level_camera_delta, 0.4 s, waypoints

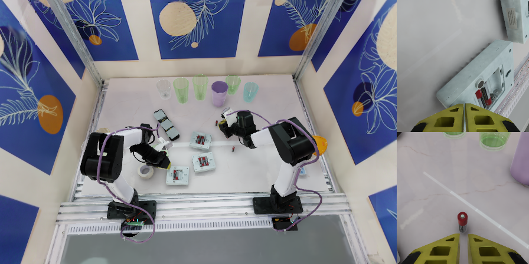R 105 919 602, -57 52 63, 74 1 67, 5. L -148 933 374, 61 75 -25, 69 -66 -30, 0. Camera 971, -1 86 52, 100 1 0

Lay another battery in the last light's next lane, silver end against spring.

R499498501500500500529 L494508498499502505500
